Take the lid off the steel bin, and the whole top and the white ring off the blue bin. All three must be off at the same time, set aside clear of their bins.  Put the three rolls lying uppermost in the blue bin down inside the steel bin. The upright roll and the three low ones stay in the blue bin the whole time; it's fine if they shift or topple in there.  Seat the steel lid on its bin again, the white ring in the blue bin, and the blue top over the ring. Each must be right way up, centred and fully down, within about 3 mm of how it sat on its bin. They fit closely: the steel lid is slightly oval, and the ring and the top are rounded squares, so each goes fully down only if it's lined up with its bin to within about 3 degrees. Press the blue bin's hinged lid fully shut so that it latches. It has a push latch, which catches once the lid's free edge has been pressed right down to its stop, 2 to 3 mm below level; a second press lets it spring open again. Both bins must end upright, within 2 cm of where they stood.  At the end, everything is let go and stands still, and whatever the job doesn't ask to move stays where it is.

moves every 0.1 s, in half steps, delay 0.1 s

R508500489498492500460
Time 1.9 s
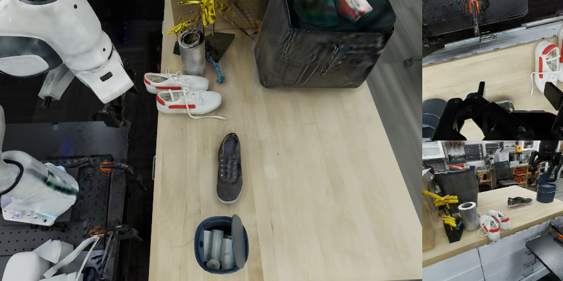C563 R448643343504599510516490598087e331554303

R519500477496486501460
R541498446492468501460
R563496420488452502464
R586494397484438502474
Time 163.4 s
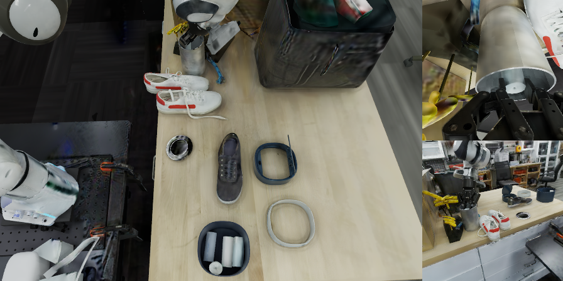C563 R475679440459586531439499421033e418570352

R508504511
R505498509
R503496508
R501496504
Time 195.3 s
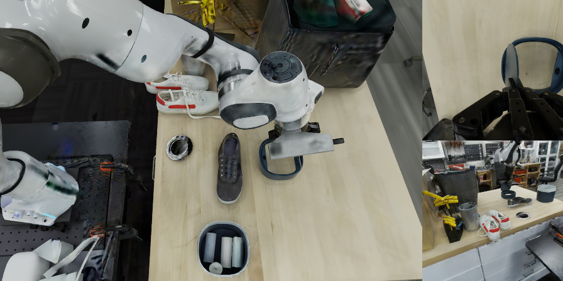C563 R559671333534594502406534499004e430564322

R471334480497500507497
R455376454497500508497
R444414431496500513497
R426452392496500515497
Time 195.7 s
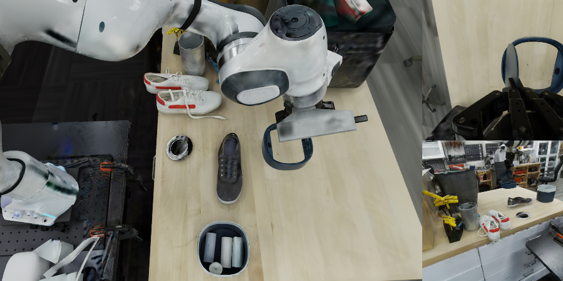C563 R558648331533594502406533499004e422556318

R409474364497498519497
R395484347497496519497
R384484343497496521497
R379480348499496520497
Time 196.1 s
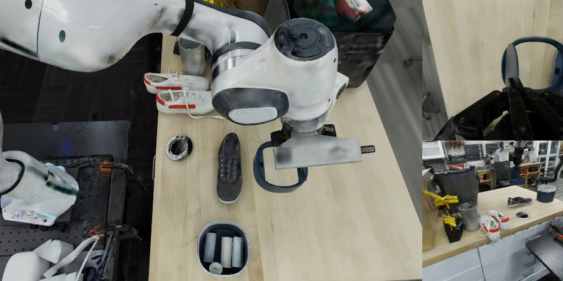C563 R550644311527596500404527501004e417552312

R378478354501494520497
R378484358501494518497
R381490360502494516497
R386502369502494512497
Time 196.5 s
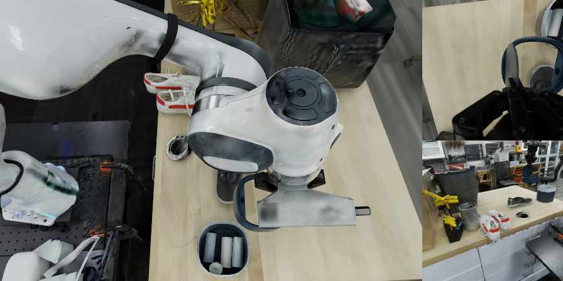C563 R537643287519598499402519501004e411549306

R393512378503494508497
R408514410503494506497
R424512438503494504497
R448504475502494502497
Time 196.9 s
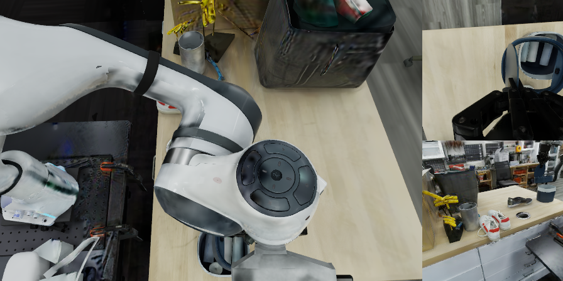C563 R526645267515599499401515501004e406547301

R465498497502494500497
R475496508502494500497
R477494509502494500497
R479494507502494500497
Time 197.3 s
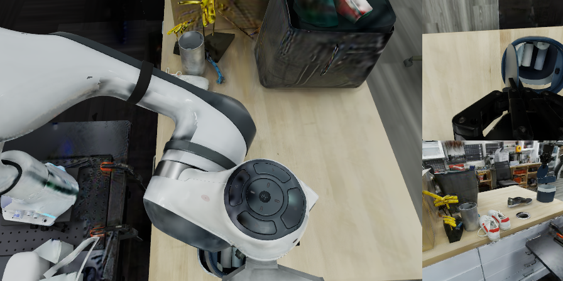C563 R523645264514599499401514501004e405546300

R479494507502494500497
R481494507
R485496506
R490498503
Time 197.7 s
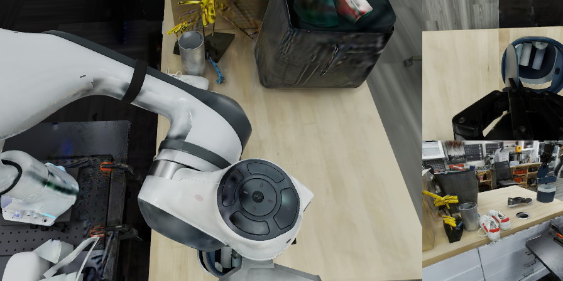C563 R521645264514599500401514499004e403546300

R496500503
hold
R504502499
R504502497
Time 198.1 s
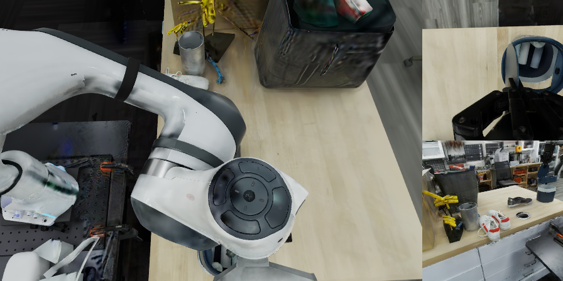C563 R520645265514599501401514498004e401545300

R504502497
R504502497
R504502497
R504502497
R504502497
R504502497
R504502499
R504502499
R504502499
R504502499
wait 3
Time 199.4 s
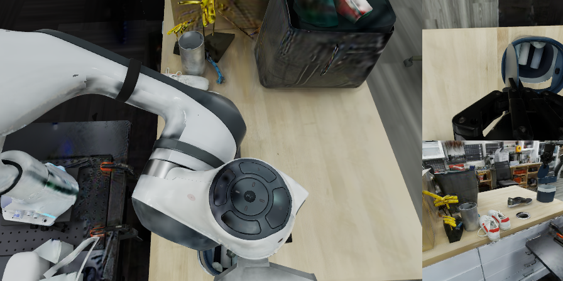C563 R520645265514599500401514498004e402545300

R504498499
R502498500
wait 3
R500508500
R500518502
R500528502500502500497
R502536502
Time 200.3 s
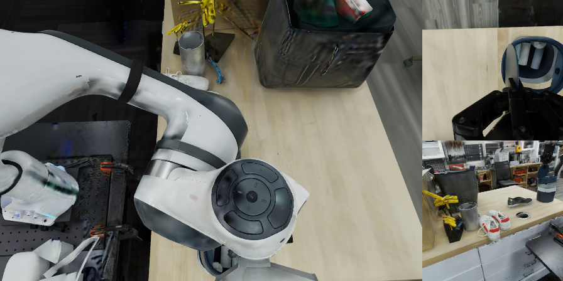C563 R520646265514599500401514498004e403546300

R501540504498502500497
R497540507
R495528507
R495516509
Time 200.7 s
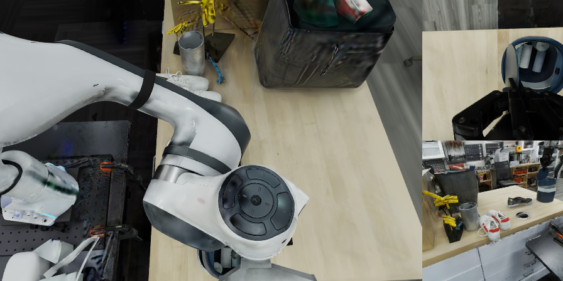C563 R521651264513599499401513499004e405547301

R495508509
R493502509
R485502510
R477502509
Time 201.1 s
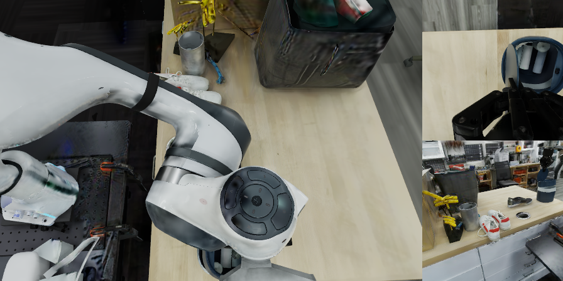C563 R521652264513599498401513498004e406547301

R469502511501502496497
R463502509501502494497
R459502510501502490497
R455504511502502488497
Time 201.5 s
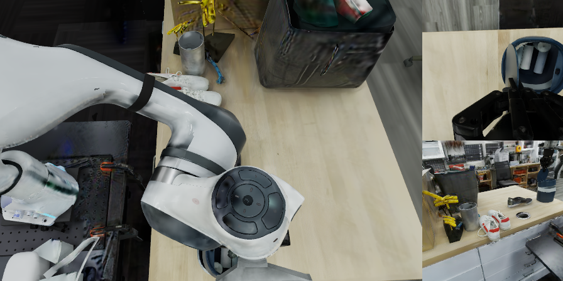C563 R521652264516599498401516499004e404546301

R455506511502502486497
R453506511502500486497
R453508509502500486497
R455506509502500484497
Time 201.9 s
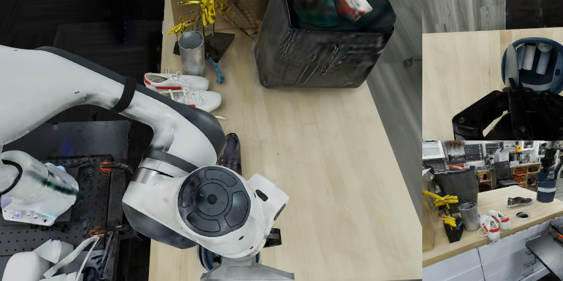C563 R518653264523597498403523500004e399545300

R457512508502498486497
R459518508502498488497
R466524505503496492497
R474530504501496494497
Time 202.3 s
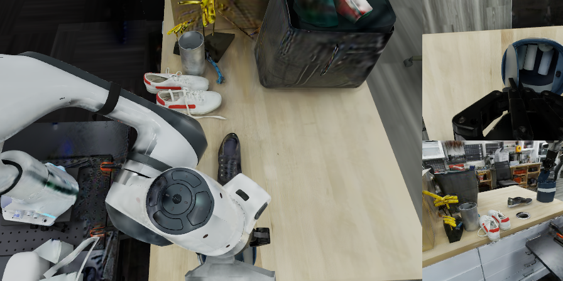C563 R515655265529596497404529501004e395544300

R478522503
R484512500
R488504500
R490502499
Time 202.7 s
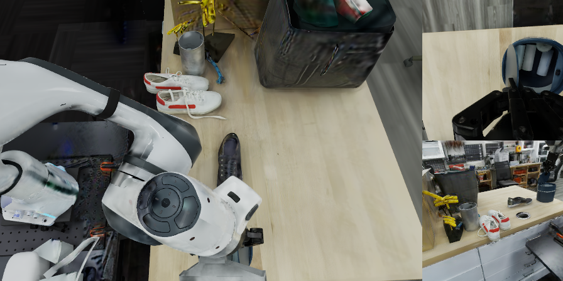C563 R514658265531595498405531500004e395543300

R490502499
R490502499
R488500500
R490500501
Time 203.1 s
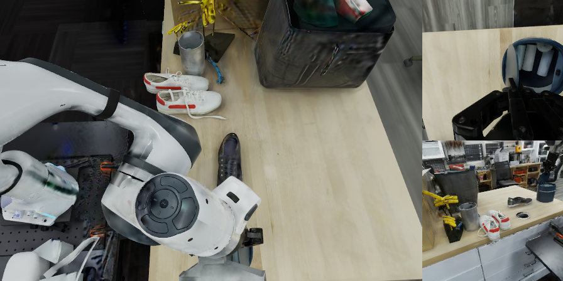C563 R514658265531595498405532500004e395543300

R490500501
R492500501
R494500501
R496500501
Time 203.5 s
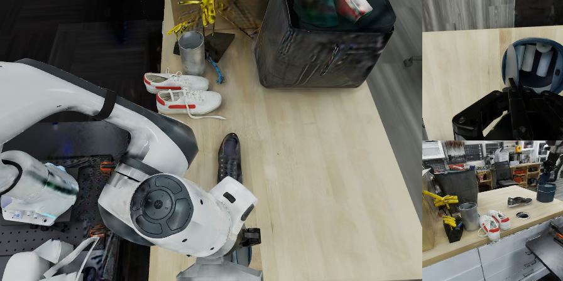C563 R513658265532595498405532499004e394543300

hold
hold
hold
R498500502500500502537
R498500502500500502537
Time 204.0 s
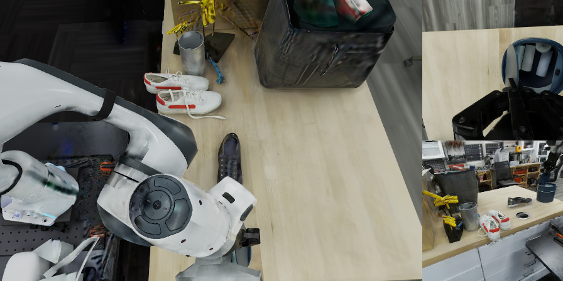C563 R513658265532595498405532499005e394543299

R498500502500500502535
R500498502500500502526
R502496502500500502517
R504496501500500500509
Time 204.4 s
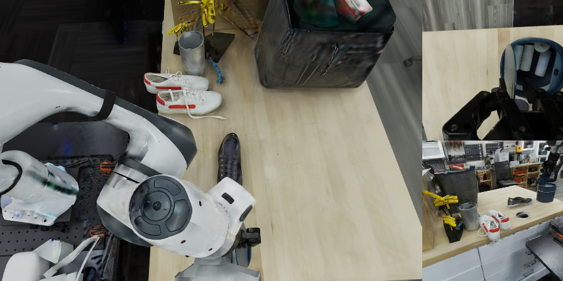C563 R512659265531595498405531499036e394543299

R504496499
R504496499
R504498497
R504498497
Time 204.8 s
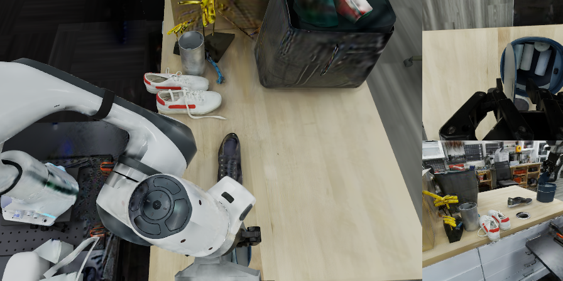C563 R512658266532595498405532499040e393543299

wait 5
R486504500
R470504500502500502500
R441510500503500508500
R418516504504500514500
R406526506503500522500
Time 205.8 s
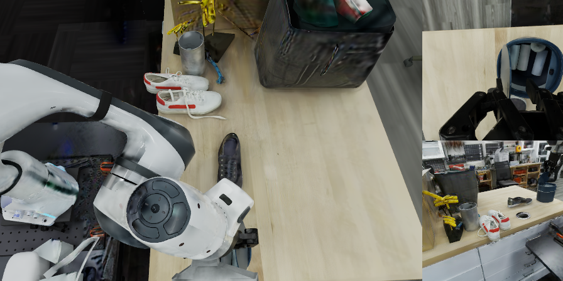C563 R509659265529596499404529499040e392543299

R404534508502500528500
R414548508503502532500
R426560509501502532500
R444566506500502530500
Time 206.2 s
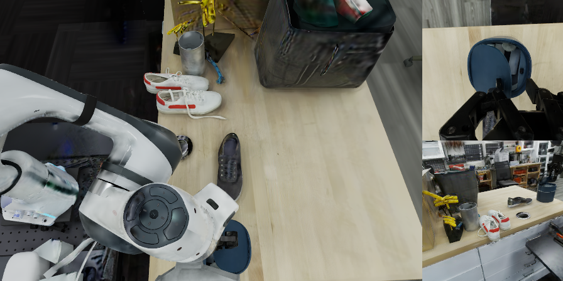C563 R496664265515599500401515499040e389542299

R460572504500500528500
R478566501499500520500
R492556497498500512500
R499548496497502507500
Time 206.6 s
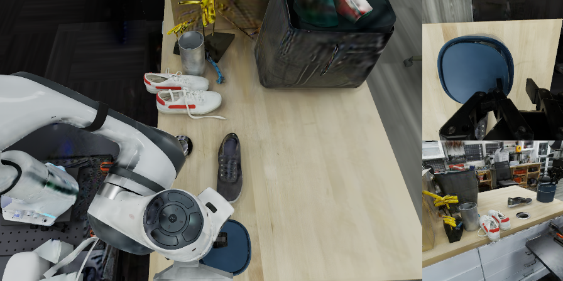C563 R490672266502600501400502499040e393543299

R504542497
R506540497
R508542497
R510536497
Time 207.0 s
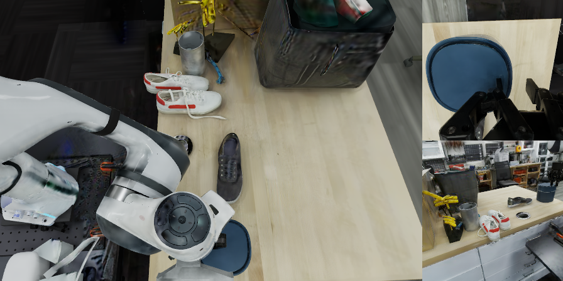C563 R488676266499600501400499499040e397544299

R510528499
R510522499
R510522499
R510522499
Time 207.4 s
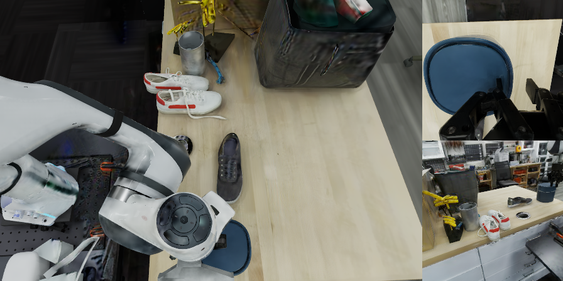C563 R488677266499600500400499499040e398544299

R510522499
R506522499
R506522499
R506522499
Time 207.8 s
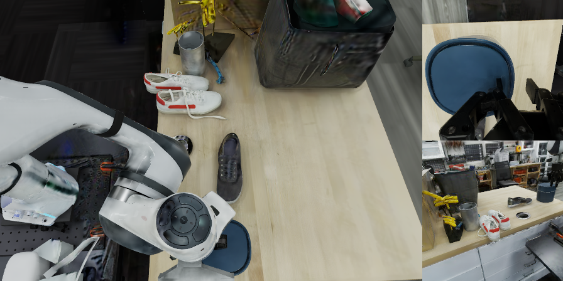C563 R489677266499600500400499499040e398544299

R504508499
R504496499
R504476499
R504456499
R500444516
R494434531
R487448575500506500500
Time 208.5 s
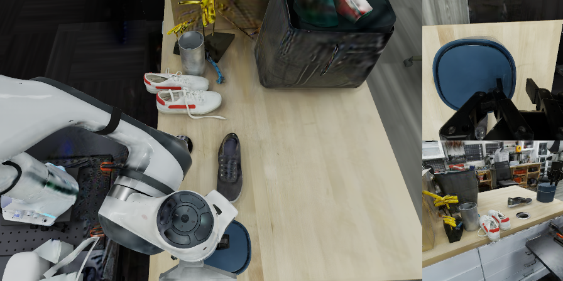C563 R490674266500600500400500500040e396544299

R480466612500510500500
R471498648500512500500
R464524671500512500500
R461548675500512500500
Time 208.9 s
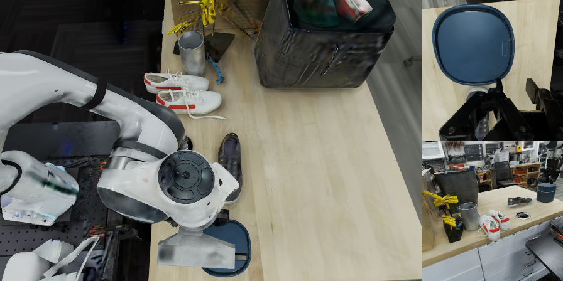C563 R490670281499600500400499505040e391543301

R466560671499514496500
R469570664499514496500
R473576662501516496500
R475578661501516496500
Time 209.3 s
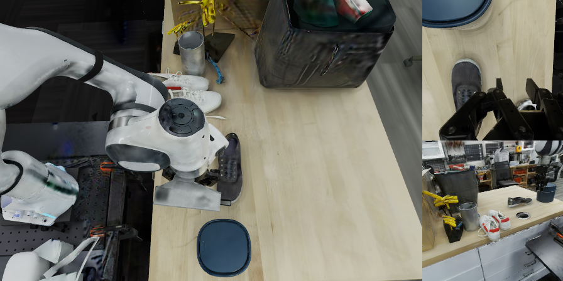C563 R485679308498600499401498511040e392543305

R479578665502516498500
R481572658502516498500
R484566654502516498500
R490552623502514498500
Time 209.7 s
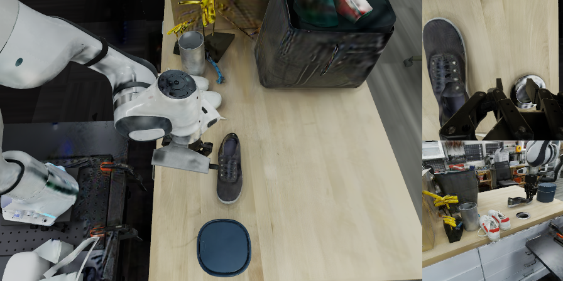C563 R481689332499600499402499518040e398544311

R496538596502512498500
R506522556502508498500
R510510527502506498500
R512504510
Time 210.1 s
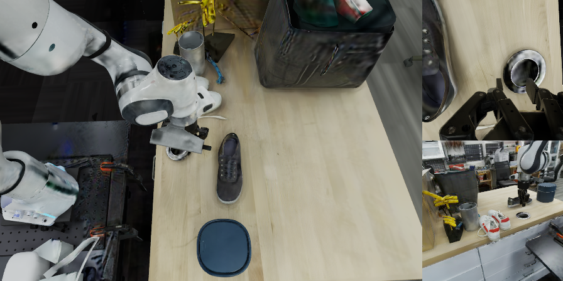C563 R479695346498600499403499522040e403546316

R509500507
R507500505
R507502505
R505502505
